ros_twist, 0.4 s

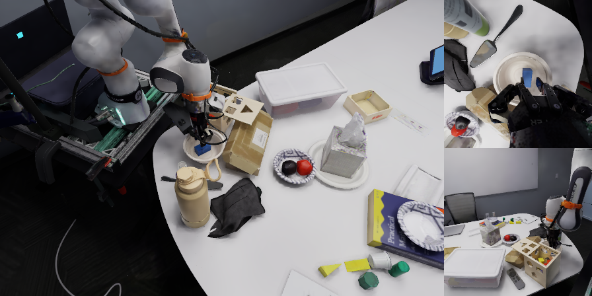R 321 -24 61, 1 -6 -100, -86 50 -4, 38. Camera 662 -571 834, -26 56 -79, 91 42 0

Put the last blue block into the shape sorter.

twist: {linear: {x: 0.000, y: -0.002, z: -0.041}, angular: {x: 0.00, y: 0.00, z: 0.00}}
gripper: {position: 0.038}
